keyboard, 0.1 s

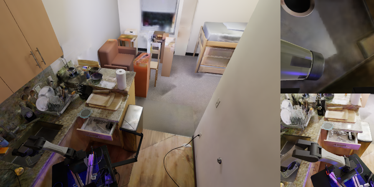R -1083 1474 672, -16 79 59, 54 -43 72, 15. Camera 1499, 0 68 73, 100 0 0

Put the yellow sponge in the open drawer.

> d2 f6 w14 i1 l1 x12
